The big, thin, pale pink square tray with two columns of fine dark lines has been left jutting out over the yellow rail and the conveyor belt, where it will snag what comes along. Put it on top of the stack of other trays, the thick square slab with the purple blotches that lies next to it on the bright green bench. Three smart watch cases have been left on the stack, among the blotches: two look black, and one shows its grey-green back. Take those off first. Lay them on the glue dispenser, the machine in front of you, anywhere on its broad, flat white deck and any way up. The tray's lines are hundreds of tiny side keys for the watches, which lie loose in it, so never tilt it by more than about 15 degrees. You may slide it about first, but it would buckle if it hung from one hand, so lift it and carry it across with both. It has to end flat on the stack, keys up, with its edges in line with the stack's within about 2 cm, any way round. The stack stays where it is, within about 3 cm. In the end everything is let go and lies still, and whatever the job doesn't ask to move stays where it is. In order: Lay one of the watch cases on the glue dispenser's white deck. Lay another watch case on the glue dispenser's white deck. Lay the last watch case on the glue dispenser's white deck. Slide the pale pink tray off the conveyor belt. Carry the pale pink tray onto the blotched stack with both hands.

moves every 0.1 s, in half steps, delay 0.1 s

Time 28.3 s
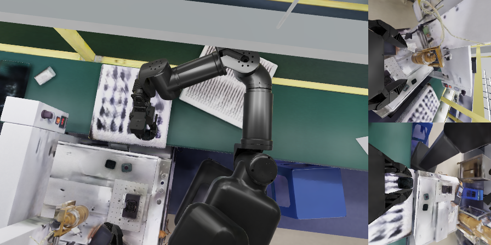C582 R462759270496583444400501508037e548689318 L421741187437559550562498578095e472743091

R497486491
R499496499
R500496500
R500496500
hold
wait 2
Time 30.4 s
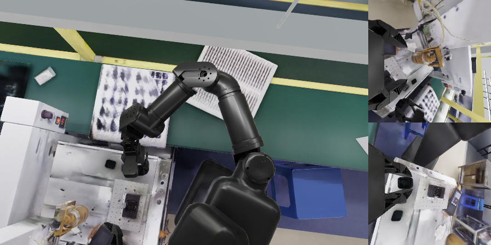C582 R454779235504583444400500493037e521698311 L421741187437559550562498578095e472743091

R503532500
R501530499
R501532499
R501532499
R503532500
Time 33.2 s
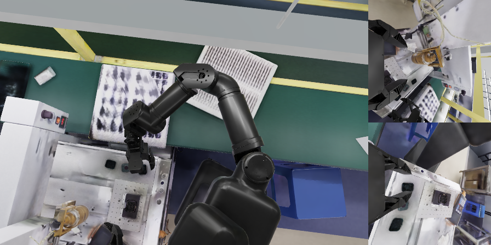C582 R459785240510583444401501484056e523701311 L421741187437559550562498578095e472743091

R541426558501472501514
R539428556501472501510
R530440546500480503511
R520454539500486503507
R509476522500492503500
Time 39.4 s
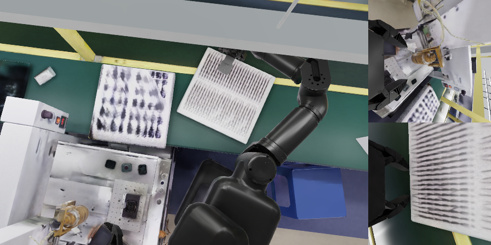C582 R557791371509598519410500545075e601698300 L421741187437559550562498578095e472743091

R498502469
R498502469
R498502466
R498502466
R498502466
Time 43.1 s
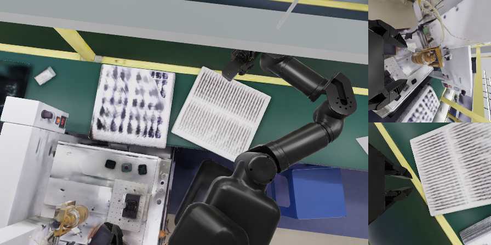C582 R561775346502600497427503568026e615699284 L421741187437559550562498578095e472743091

R529504487478532509500
R527504488478532509500e504492496
R527504488478532509500e504486496
R530502488480532508500
R529502487478532509500
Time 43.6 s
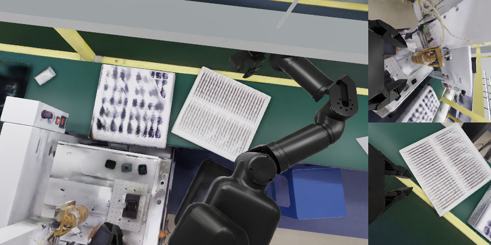C582 R566775343489597478448513584026e616699283 L421741187437559550562498578095e472743091

R529504487478532509500
R527504488478532509500e504492496
R527504488478532509500e503486497
R533506488479532506500
R530506485479532506500
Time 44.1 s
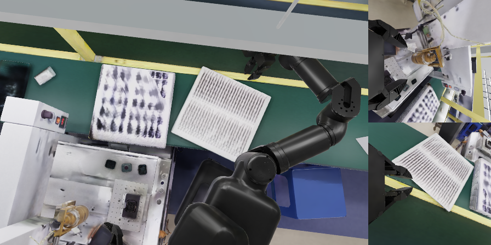C582 R572775339472589465472527592026e617698281 L421741187437559550562498578095e472743091

R530504485478532509500
R529504487478532509500
R527504488478532509500e503488497
R526504487478532509500e501484499
R532506487479530506500
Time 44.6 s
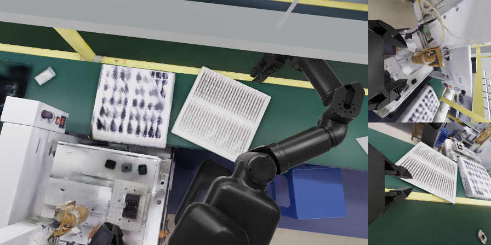C582 R578775336453578459495543590026e618699280 L421741187437559550562498578095e472743091

R522504491487518504500
R517504492489518505500
R516502491484522507500e500490500
R522504491486520505500e501486501
R522506491487516501500
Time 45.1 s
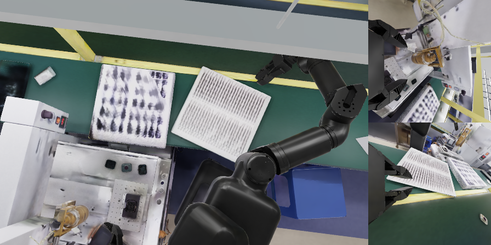C582 R582775334440569460508556583026e619698279 L421741187437559550562498578095e472743091

R517504492487518504500
R516502491489518505500
R514504492490516504500
R513502493491512503500e500490503
R511502495491512503500e497486506
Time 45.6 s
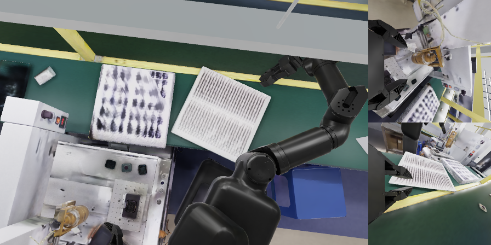C582 R586775333432563463517564575026e619698279 L421741187437559550562498578095e472743091

R516506493492510500500
R513506493493510501500
R509502495493510504500
R509502495494510503500
R509502495496506501500e498490504
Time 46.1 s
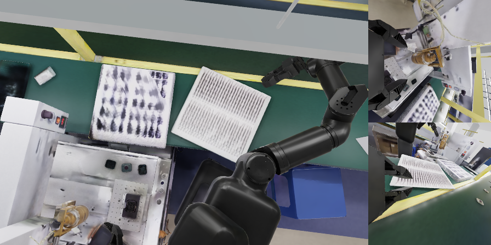C582 R588776332427558465522569569026e619698279 L421741187437559550562498578095e472743091

R507502496496506501500e496488507
R510504496494506500500
R510504496494506500500
R507502496494506500500
R504502496496506501500
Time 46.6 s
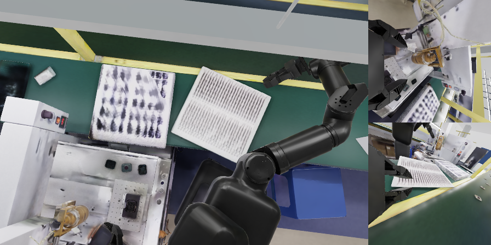C582 R589776331424556467525572565026e619696280 L421741187437559550562498578095e472743091

R506502495496506501500
R509502495496506501500
R507502496496506501500e497492506
R507502496496506501500e497490506
R510504493494506500500
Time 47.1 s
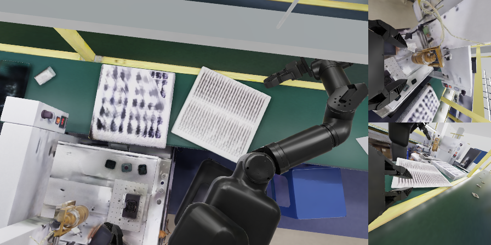C582 R590775331421553469526575561026e619696279 L421741187437559550562498578095e472743091

R507502496496506501500
R506502497
R504502499
hold
hold
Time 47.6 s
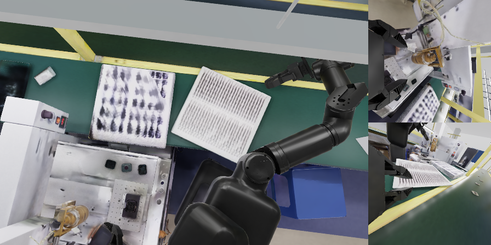C582 R591776330420552470528576559026e618696280 L421741187437559550562498578095e472744091

hold
L501500504e499500501
L504502513504502496500e497504506
L511504526509502489500e495508510
L516508540513502485500e492510515
L524510554516506482500e489514521
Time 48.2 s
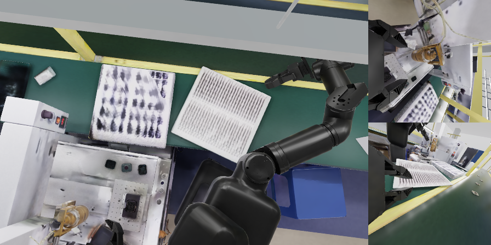C582 R591776330420552470528576559026e618696280 L422742191441560554562492578095e471744093

L529510566519508477500e486516526
L534508575521508472500e483518532
L543508583522508471500e482518536
L550508591522510468500e480520540
L555508596521512467500e477518546
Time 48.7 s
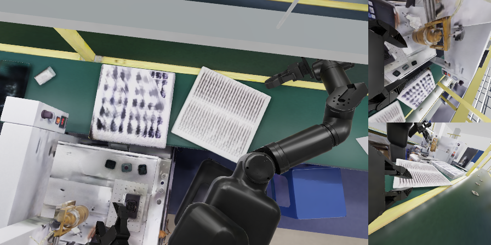C582 R591776330420552470528576559026e618696280 L431744209458561568562465570095e468748100

L562508598519512465500e476518547
L569508600518512464500e477516549
L575508600518512464500e477514552
L580510597514512465500e476510553
L585514593510512466500e474508554
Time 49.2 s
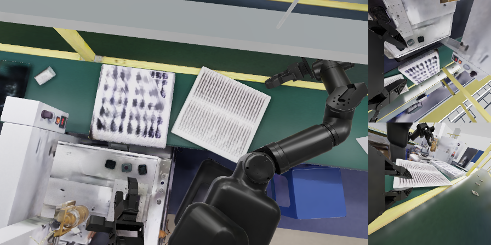C582 R591776330420552470528576559026e618696280 L447746234485557581552435556095e462752112

L588518588507512469500e474506554
L589524581505512470500e476502553
L593532572502510473500e477500552
L589538562498508477500e477498552
L589544554495510480500e477494552
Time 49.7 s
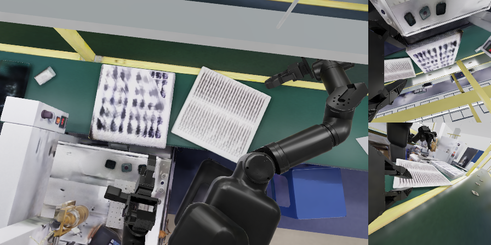C582 R591776330420552470528576559026e618696280 L469751255507554584536420548095e456753125

L582548544493508484500e477492549
L575552533490506487500e479490545
L570554525489506491500e482490542
L560554517490504495500e485490536
L551554513492502497500e485490531
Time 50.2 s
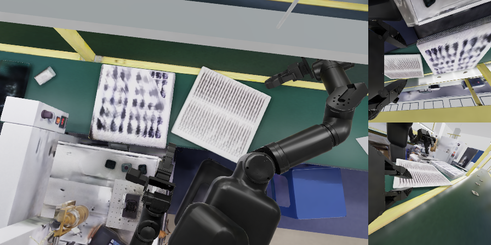C582 R591776330420552470528576559026e618696280 L487762264517557580528419552095e452752135

L542550507493502498500e486490526
L532544502494502500500e489490521
L524536499494502500500e491492517
L516528499e494494514
L508516500497502500500e497496508
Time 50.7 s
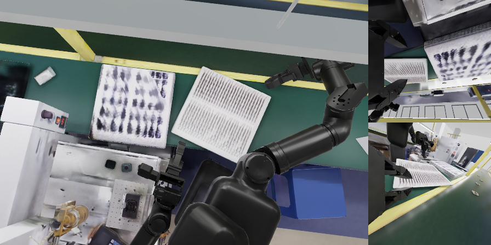C582 R591776330420552470528576559026e618696280 L496775265519562576528422556095e449749141

L504506502e500498506
hold
hold
hold
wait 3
R494508497 L501510507500500500460
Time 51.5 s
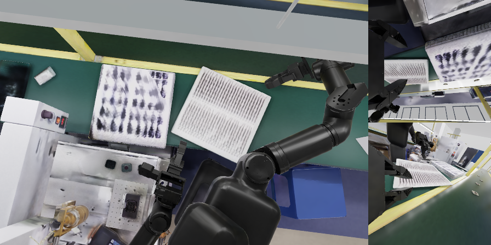C582 R591776330420552470528576559026e618696280 L497776265520563575528423557095e449749142

R489516497 L502518514500500500460
R489514497 L505516511500500500460
R489512497 L505518511500500500460
R486516497 L505522514500500500463
R489512497 L505518511500500500473
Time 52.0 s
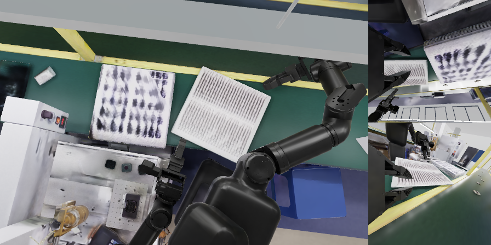C582 R589779329420552470528576559026e618697280 L498780268520563575528423557043e450750145

R487512498 L505518511500500500485
R486516497e496496507 L505520514500500500495
R489514497e495494510 L505518511
R492514494 L505516511
R490516495 L505518514
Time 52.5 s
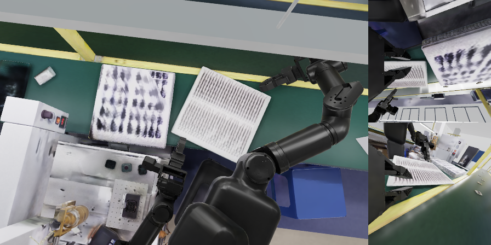C582 R586782328420552471528576559026e618698281 L498784272519563575528423557023e451751147

R489514497 L505518511
R484510498 L505514511
R480508497 L505510511
R482506495 L507506510
R485504495 L505506509
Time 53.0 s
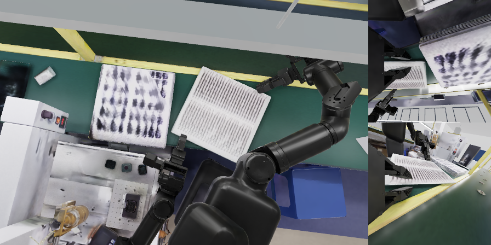C582 R583785327420552470528576559026e618699281 L499787275519563575528423557023e452752150

R487502495 L505504509
R490500498 L504502507
R493500498 L504502504
R494500500 L503502503
R497498500501500499474 L503500500501500499477
